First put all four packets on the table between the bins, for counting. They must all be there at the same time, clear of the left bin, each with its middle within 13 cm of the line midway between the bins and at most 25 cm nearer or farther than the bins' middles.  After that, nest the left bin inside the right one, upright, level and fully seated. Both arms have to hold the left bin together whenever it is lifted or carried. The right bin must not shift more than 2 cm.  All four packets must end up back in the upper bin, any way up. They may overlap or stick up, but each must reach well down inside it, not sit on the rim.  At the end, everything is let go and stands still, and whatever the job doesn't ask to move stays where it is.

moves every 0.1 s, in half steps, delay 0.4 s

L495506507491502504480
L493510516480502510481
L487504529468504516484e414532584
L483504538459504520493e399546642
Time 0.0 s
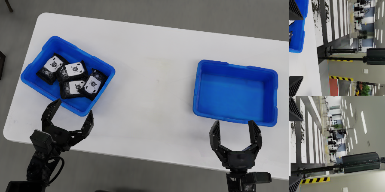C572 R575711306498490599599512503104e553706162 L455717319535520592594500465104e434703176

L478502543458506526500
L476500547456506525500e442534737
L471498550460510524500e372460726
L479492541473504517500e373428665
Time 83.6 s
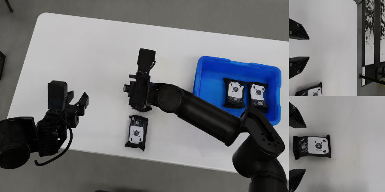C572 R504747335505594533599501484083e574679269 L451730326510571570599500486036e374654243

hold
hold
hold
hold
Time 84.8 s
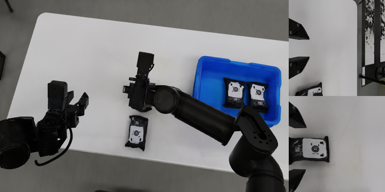C572 R505762340503594535599502485083e570680269 L451730326510571570599500486036e374654243

R502528502
R502512498
R499504496
R499504496
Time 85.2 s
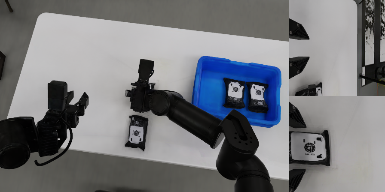C572 R506777342504594534599501484083e563683268 L451730326510571570599500486036e374654243

R497504496
R497502496
hold
hold
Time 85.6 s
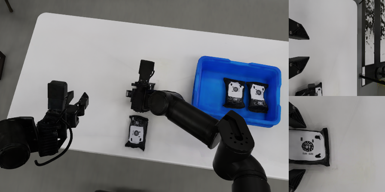C572 R506778342505594534599501484083e561684268 L451730326510571570599500486036e374654243

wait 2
R500500500502498500460
R500500500502498500460
R502502500500500500460
R504502501500500500460
R504502501500500500460
R504502501500500500460
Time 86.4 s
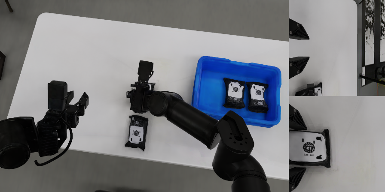C572 R506778342504594534599501486062e561684268 L451730326510571570599500486036e374654243

R504478499
R504456499
R497416505
R491386506
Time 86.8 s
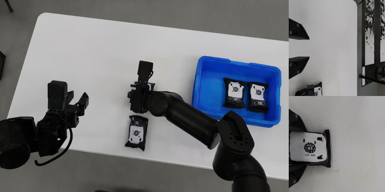C572 R506778341504594534599501485063e563683268 L451730326510571570599500486036e374654243

R492374510502496502490
R491374508
R493400507
R493426507
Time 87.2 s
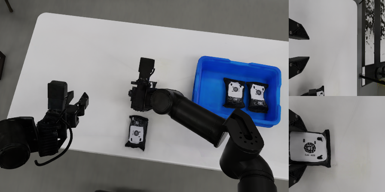C572 R507762341505594533599500485063e568679270 L451730326510571570599500486036e374654243

R496462503
R497482505
R498494500
R498496500
